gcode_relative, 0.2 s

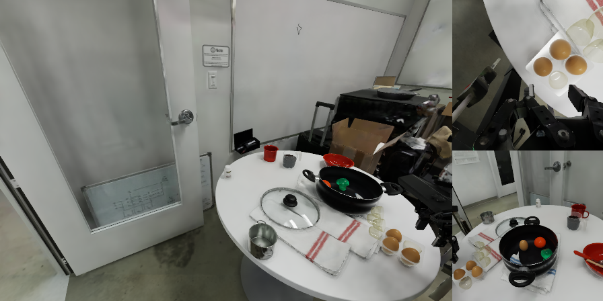R 274 13 127, -2 -2 -100, 73 -69 -1, 51. Camera 334 707 582, 72 -53 -45, -59 -81 1

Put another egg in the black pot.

G91 G1 X-2.0 Y0.6 Z-9.0 A-0.1 B-0.1 C0.1 S50.4
